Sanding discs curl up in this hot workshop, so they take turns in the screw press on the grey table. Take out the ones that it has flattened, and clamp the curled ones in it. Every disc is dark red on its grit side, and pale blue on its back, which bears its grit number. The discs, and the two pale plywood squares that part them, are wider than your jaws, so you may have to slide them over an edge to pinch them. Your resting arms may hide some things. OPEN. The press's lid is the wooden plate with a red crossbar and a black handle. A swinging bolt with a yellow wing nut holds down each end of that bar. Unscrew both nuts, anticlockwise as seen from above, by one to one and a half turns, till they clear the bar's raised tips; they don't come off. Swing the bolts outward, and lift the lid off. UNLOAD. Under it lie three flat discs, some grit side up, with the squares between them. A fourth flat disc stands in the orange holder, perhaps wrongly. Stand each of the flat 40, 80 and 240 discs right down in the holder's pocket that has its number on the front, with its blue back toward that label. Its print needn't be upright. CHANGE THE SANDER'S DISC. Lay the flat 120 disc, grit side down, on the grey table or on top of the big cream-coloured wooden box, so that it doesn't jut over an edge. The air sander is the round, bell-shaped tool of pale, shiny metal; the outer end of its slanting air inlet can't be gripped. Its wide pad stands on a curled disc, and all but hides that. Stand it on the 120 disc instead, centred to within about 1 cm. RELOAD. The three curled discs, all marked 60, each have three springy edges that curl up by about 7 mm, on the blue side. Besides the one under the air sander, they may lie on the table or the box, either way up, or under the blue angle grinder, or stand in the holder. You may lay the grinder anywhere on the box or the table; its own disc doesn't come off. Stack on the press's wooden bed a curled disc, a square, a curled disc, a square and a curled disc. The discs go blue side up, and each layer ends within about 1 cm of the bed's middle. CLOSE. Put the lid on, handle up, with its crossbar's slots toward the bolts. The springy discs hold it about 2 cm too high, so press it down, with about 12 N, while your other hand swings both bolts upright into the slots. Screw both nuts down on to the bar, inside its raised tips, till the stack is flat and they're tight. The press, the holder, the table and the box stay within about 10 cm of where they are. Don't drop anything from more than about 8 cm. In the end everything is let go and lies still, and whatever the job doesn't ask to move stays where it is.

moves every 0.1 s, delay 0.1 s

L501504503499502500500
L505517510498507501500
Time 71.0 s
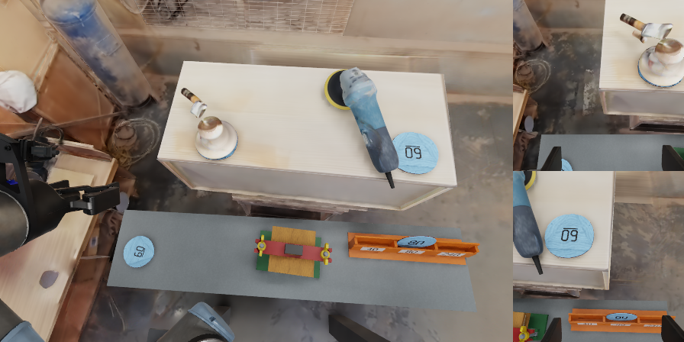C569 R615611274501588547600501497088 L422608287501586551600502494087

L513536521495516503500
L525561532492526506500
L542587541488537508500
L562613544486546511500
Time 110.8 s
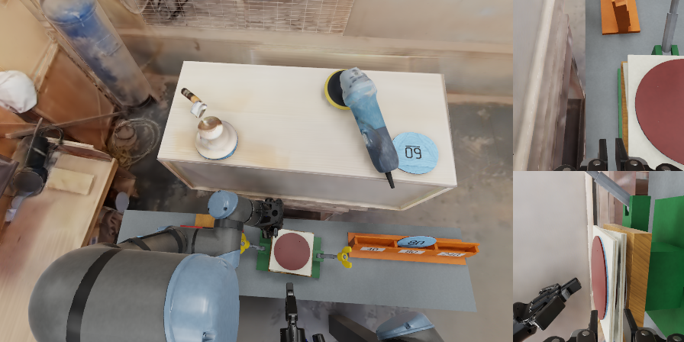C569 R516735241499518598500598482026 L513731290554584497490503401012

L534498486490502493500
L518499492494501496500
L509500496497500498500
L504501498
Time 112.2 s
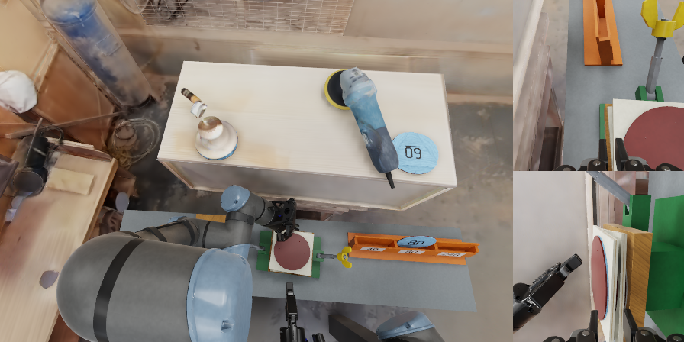C569 R516735242499518598500598482026 L524732286561578486487492401008

R502500518 L499514499500500500495
R502500516 L500512499
R502500512 L500508499
R502500508 L500505500
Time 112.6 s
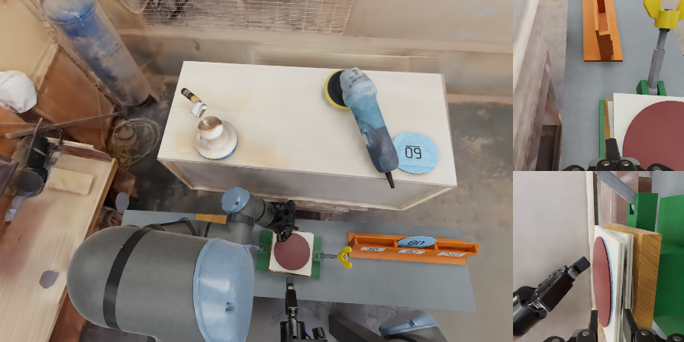C569 R516735246499518598500598482026 L524735285560579486488492401000

R501500504 L499503495
R501500502 L499501490
L498501485
L498500482
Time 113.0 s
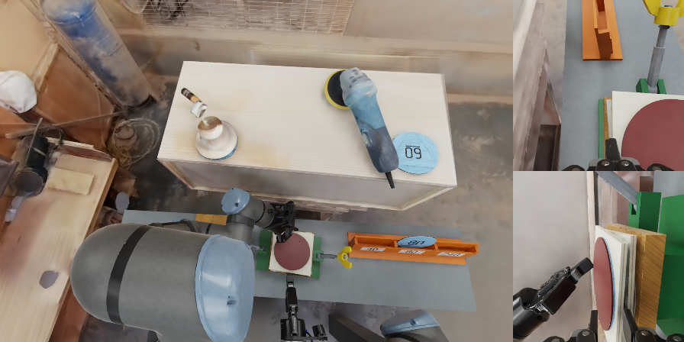C569 R516735247499518598500598482026 L524736284560579486487492401000

L497499480
L497499480
L497499479
L497499478
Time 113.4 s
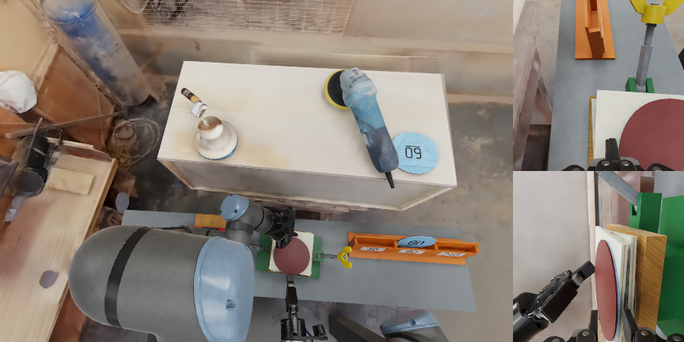C569 R516735248499518598500598482026 L523736280560578486487492401000

L498499480
L498499482
L499499487
L499499491
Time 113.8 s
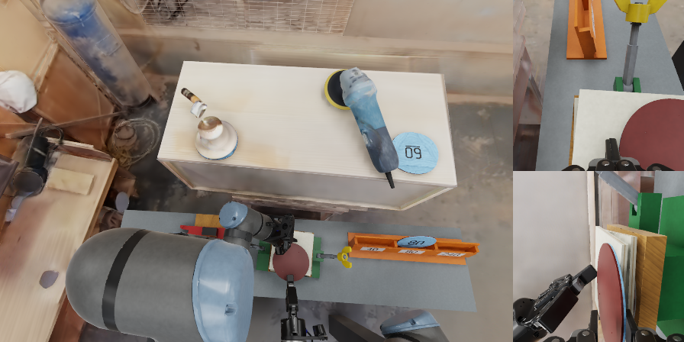C569 R517735248499518598500598482026 L522736275560578486488492401000

L499499494
L500499497
L500495503
L501492508
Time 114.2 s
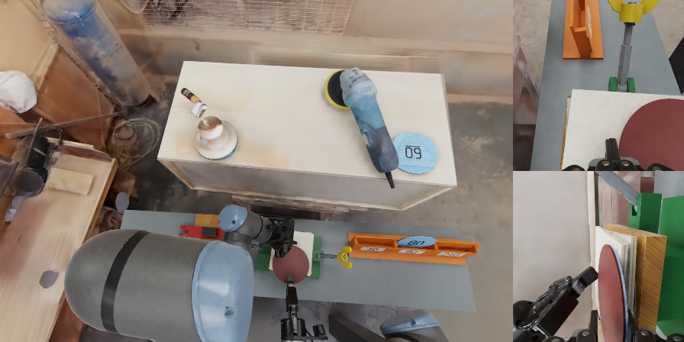C569 R517735248499518598500598482026 L522736273560578486488492401000

R500500500500500500474 L502491513
R500500500500500500474 L503491518
R500500500500500500474 L503492521
L503494522
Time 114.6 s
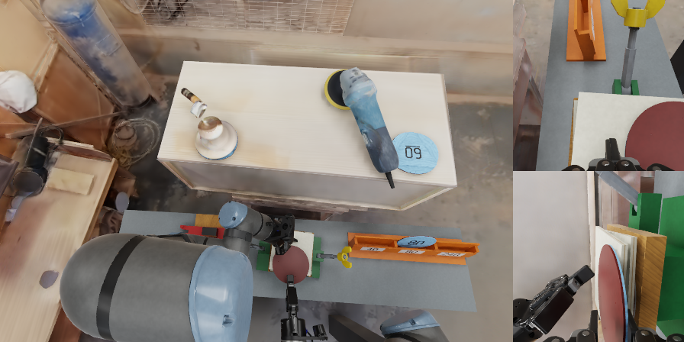C569 R517735248499518598500598482021 L523735276560578486488492401000

R500500500500500500484 L502495517
R500500500500500500494 L502496517
R500500500500500500494 L502496516501500500500
R500500500500500500494 L502497516
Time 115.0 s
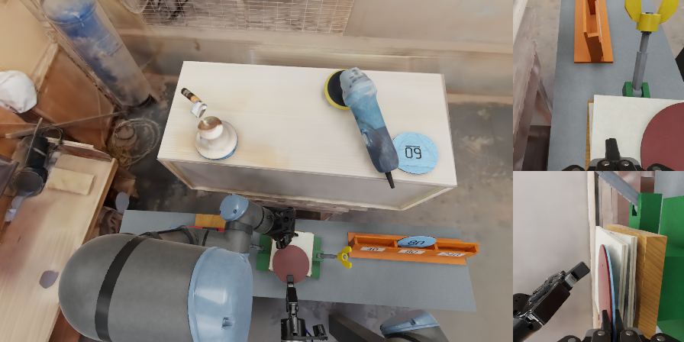C569 R517735248499518598500598482006 L523733280560578486488492401000

R500497500 L502497516
R500495500 L501497515
R500493500 L501498514
R500492500 L501498512
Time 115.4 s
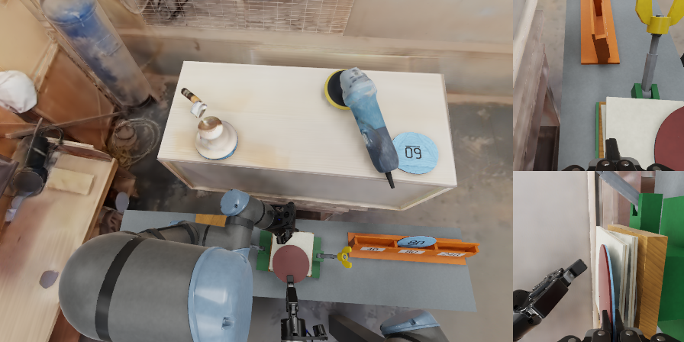C569 R517734248499518598500598482006 L524733284560579487488493401000

R500493500 L501499510
R500493500 L500499508
R500493500 L500499507
R500493500 L500499507
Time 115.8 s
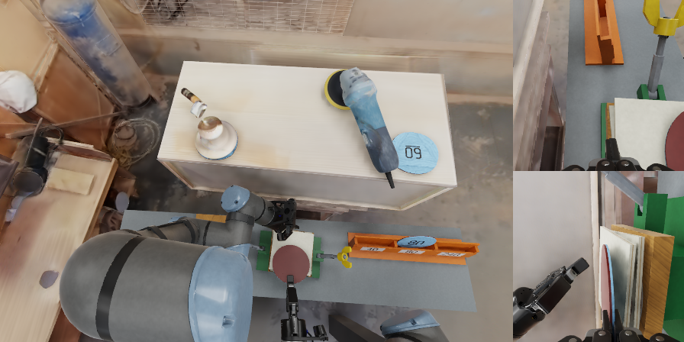C569 R517733248499518598500598482005 L524732286560579487487493401000

R500493500 L500499506
R500493500 L500500506
R500493500 L500500504
R500494500 L500500503
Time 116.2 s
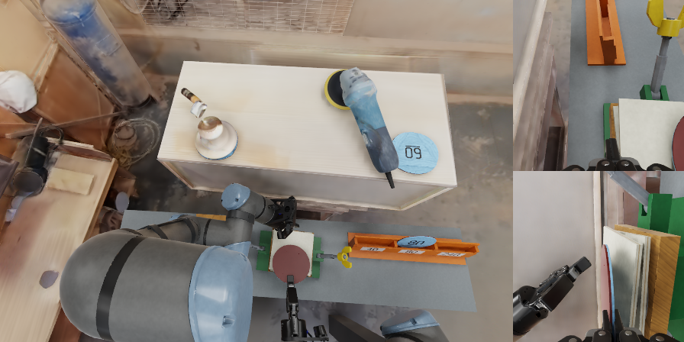C569 R517731248499518598500598482005 L524732288560579487487493401000

R500494500 L499500502
R500495500
R500495500
R500495500
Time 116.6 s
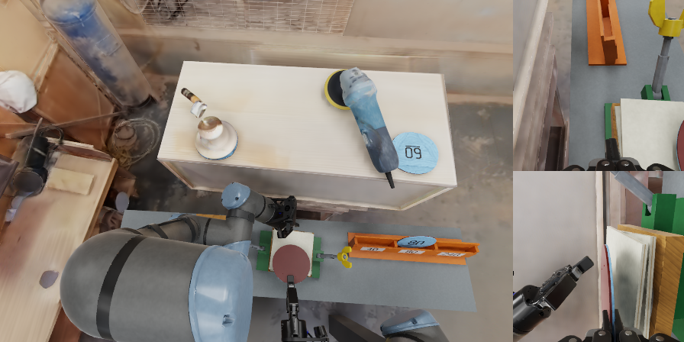C569 R517730248499518598500598482005 L524732288560579487488493401000

R500495500
R500495500
R500496500
R500496500
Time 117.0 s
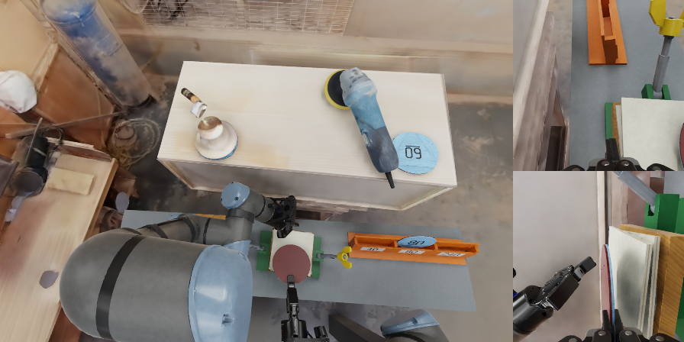C569 R517729248499518598500598482005 L524732288560579487488493401000

R500496500
R500496500
R500496500
R500496500
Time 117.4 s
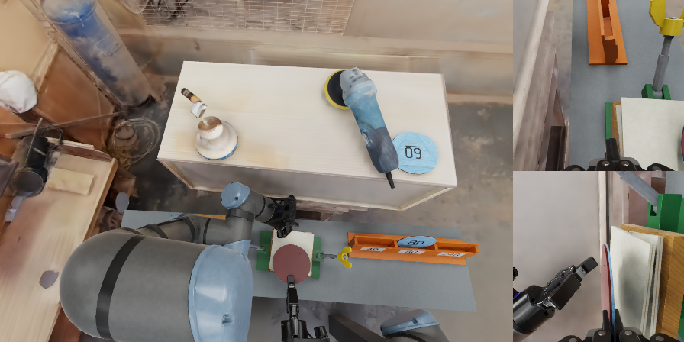C569 R517728248499518598500598482005 L524732288560579487488493401000

R500497500
hold
hold
hold
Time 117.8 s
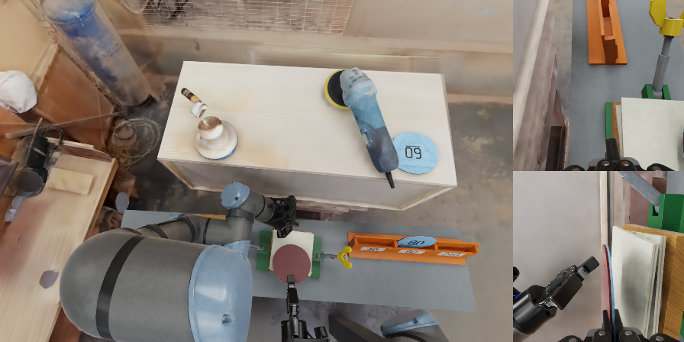C569 R517727248499518598500598482005 L524732288560579487488493401000

hold
R502499502
R507495508498503498495
R515490515496507495495
R526484525493511492495
R538479533489515489495
R549474540486518486495
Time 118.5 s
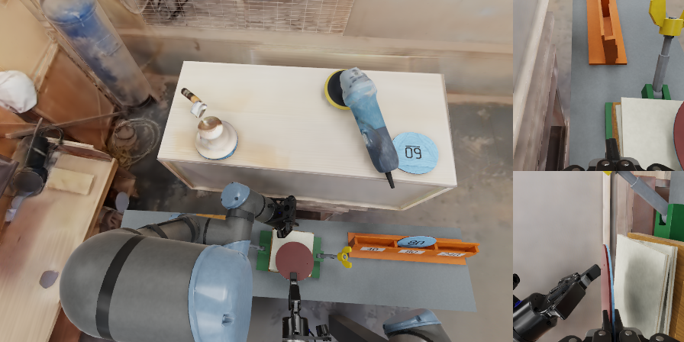C569 R520725251505520598503598479005 L524732288560579487488493401000

R560471544482519485495
R569470545479520485495
R577469544477519486495
R581470541476517487495
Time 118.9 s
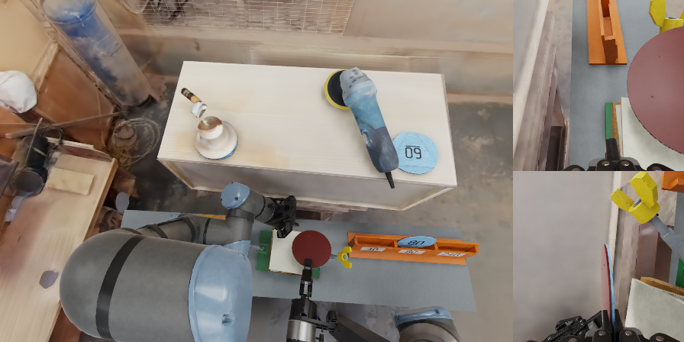C569 R533718261523532592510593465005 L524732288560579487488493401000

R583472536475515489495
R581475530476513491495
R576478523477511493495
R567482517480508495495
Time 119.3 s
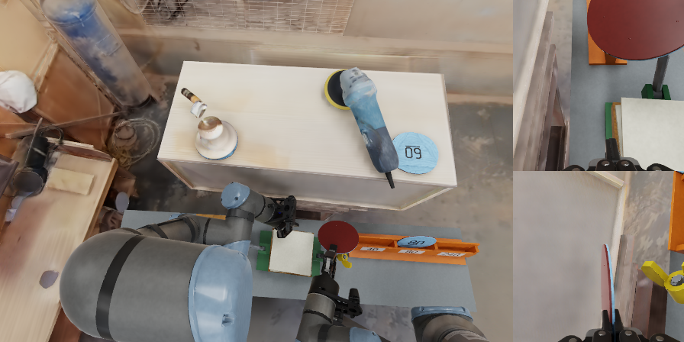C569 R552711270539546580513583446005 L524732288560579487488493401000

R556486512484506497495
R541490508488504498495
R527494505492502499495
R515497503496501500495
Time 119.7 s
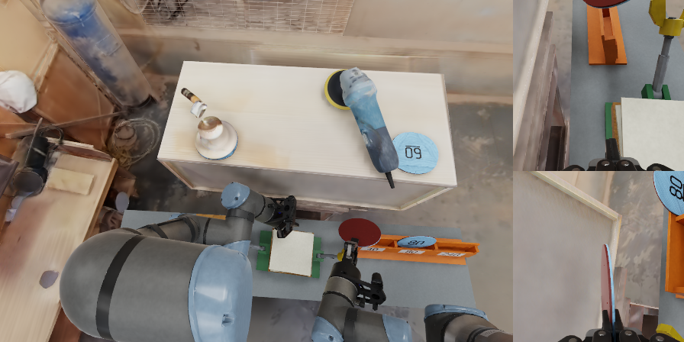C569 R566707274545555570512574434005 L524732288560579487488493401000

R508499502
R504500501
hold
hold
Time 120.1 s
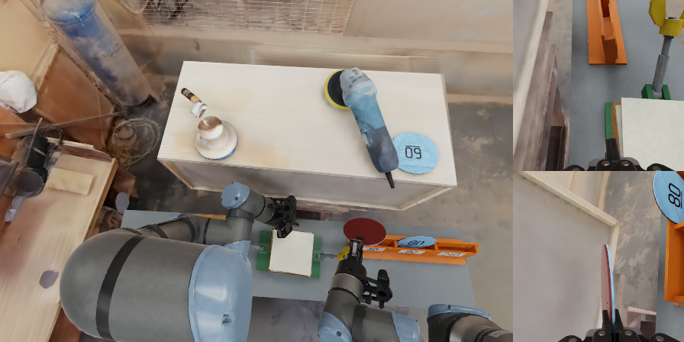C569 R569707274545557569512572432005 L524732288560579487488493401000

hold
R501501500499501499495
R506503499496502498495
R514508497491505497495
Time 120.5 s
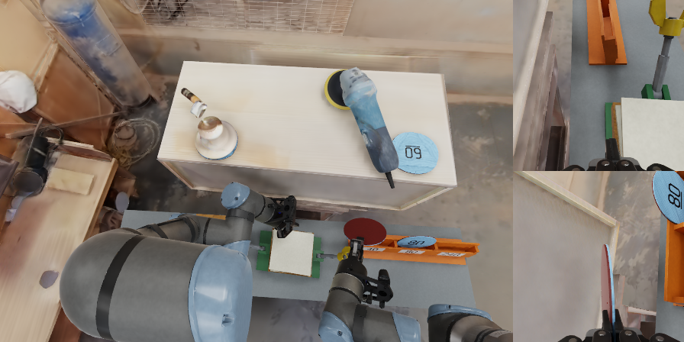C569 R570707274545557568512572432005 L524732288560579487488493401000

R522513495485507496495
R530518493479510495495
R536522490473512496495
R539524487467513498495
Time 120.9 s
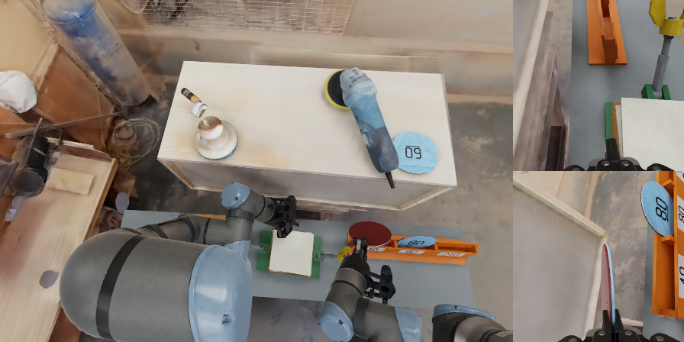C569 R575710273551563559510564424005 L524732288560579487488493401000

R540526484463513501495
R538526482460513505495
R534525482459512510495
R529522483459511515495
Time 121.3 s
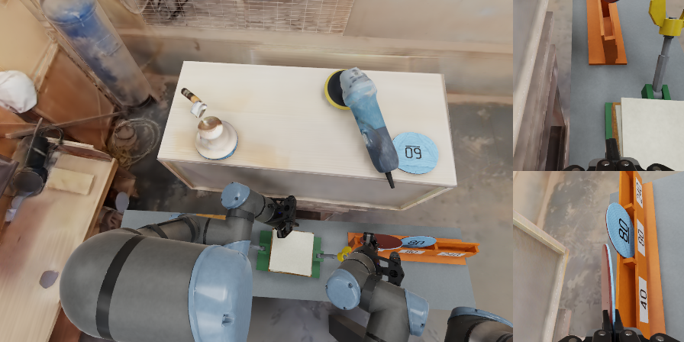C569 R586717269556578528499534406005 L524732288560579487488493401000

R524519486461509520495
R519514491464507525495
R515510496468505529495
R511505502473504532495
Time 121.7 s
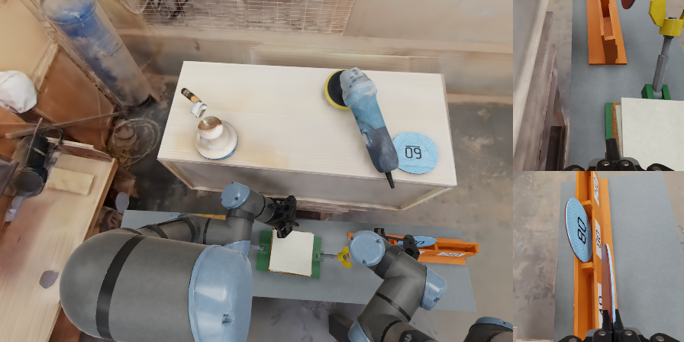C569 R591721266546589500490505401005 L524732288560579487488493401000

R509500508479502533495
R508496513485501532495
R508494516490501530495
R508492516493500527495
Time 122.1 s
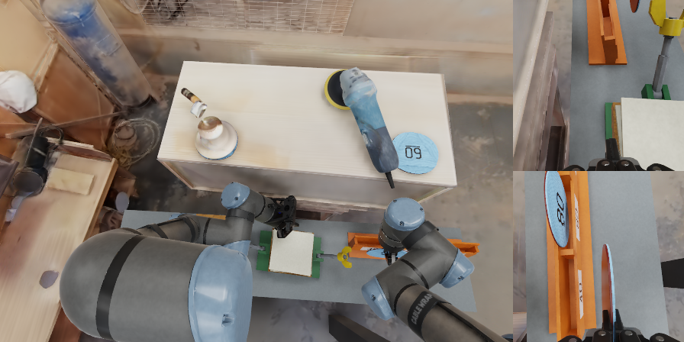C569 R594722267521596480489482402005 L524732288560579487488493401000

R507492515496500522495
R506494512498500516495
R503496509499500510495
R502498505500500506495
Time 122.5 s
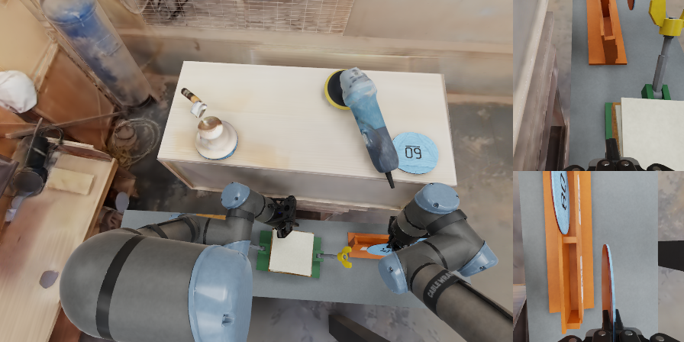C569 R596720270502597476493476403005 L524732288560579487488493401000

R500499503
R500499502
hold
hold
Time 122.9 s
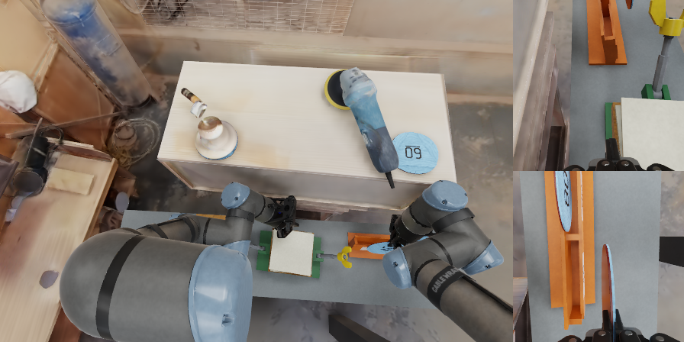C569 R596719271499597476494476403005 L524732288560579487488493401000

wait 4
R500502505505500499495
R500504511511500499495
R501507516515500499495
R501508519518500499495
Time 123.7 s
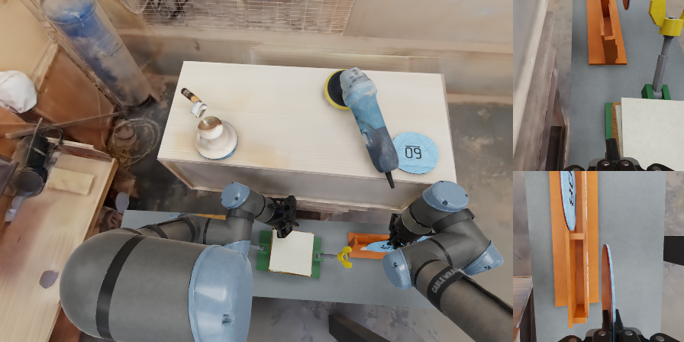C569 R596720272499598479494479402005 L524732288560579487488493401000

R501512516514500499495
R501516511509500499495
R501520507505500499495
R501523504
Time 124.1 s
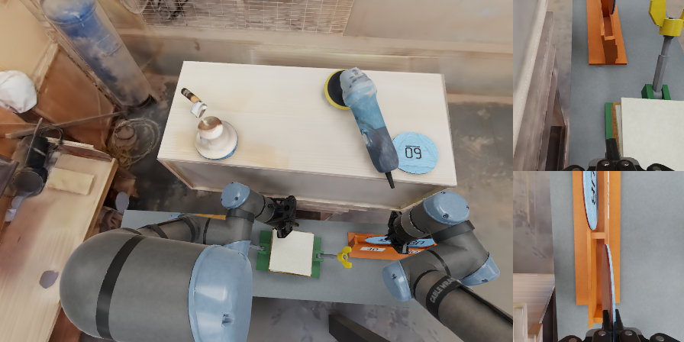C569 R596722276499600491494491401005 L524732288560579487488493401000

R501524502500500500495
R500524501
R500524500498500500495
R500524499
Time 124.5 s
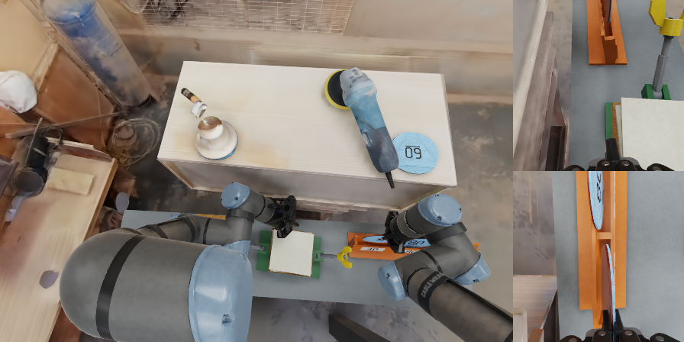C569 R596728277500600492494492401005 L524732288560579487488493401000

R501525499497500500495
R500524499497500500495
R500525500497500501495
R500520500
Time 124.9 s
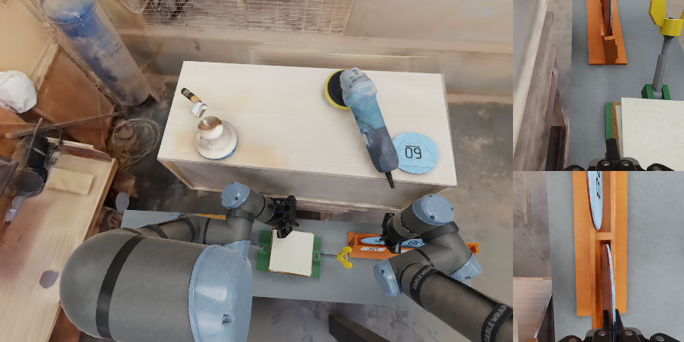C569 R596734277500599490494490401005 L524732288560579487488493401000

R500517499
R500514499
R500510499
R500507499
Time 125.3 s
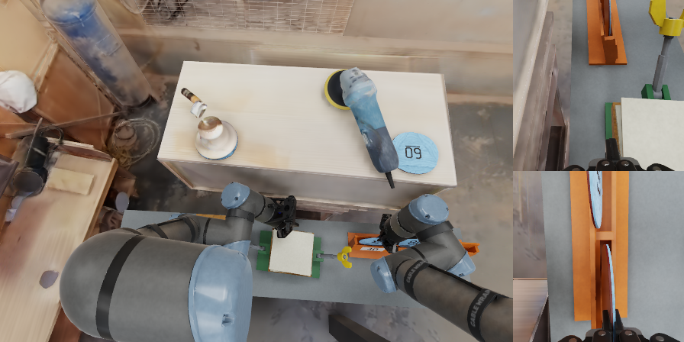C569 R596738277499599488494488401005 L524732288560579487488493401000

R501504499500500500521
R501502499499500500521
R501501499499500500521
R501500499499500500521
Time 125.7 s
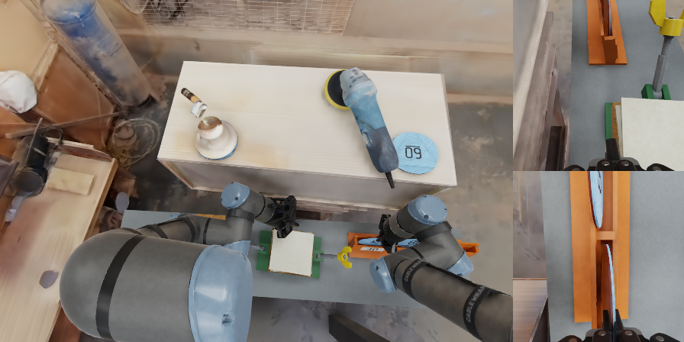C569 R596739277499599488494488401008 L524732288560579487488493401000

R500494500500500500515
R500488501
R500482503
R500477504
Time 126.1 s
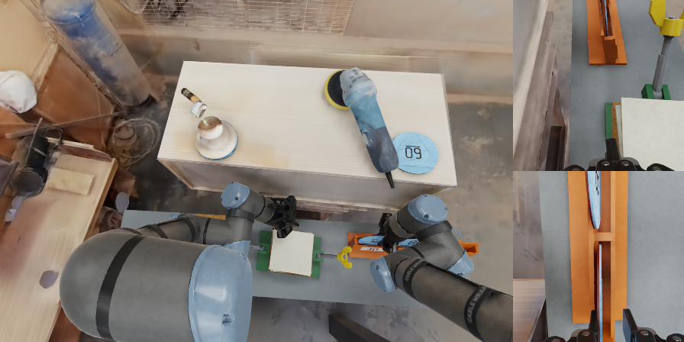C569 R596738277499599487494487401026 L524732288560579487488493401000

R500475504
R500477504
R500476504
R500476504
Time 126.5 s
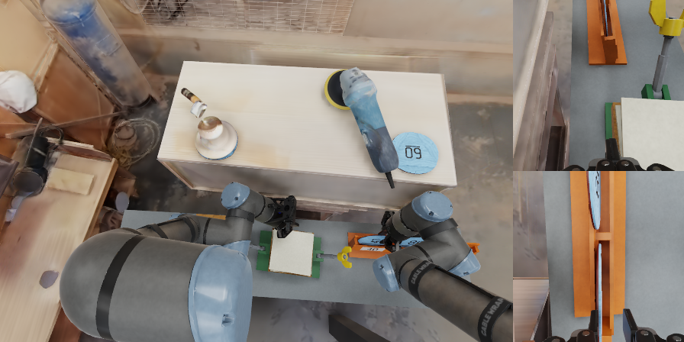C569 R596733277499599487494487401026 L524732288560579487488493401000

R500480503
R500486502
R500491502
R500495501
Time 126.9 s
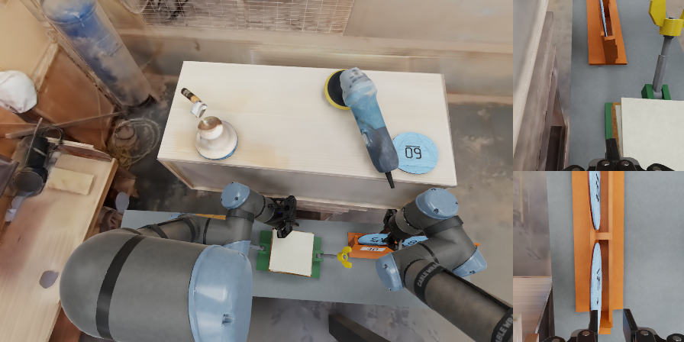C569 R596729278499599487494487401026 L524732288560579487488493401000

R500497501
R500498501
R500498501
hold
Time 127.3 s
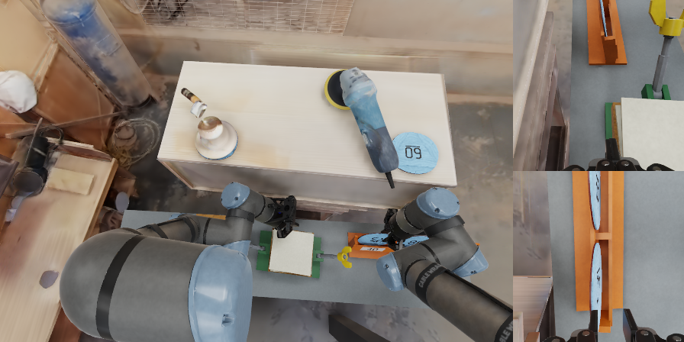C569 R596728278499599487494487401026 L524732288560579487488493401000

hold
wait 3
R498501499
R494500495499500497500
R487500490499500495500
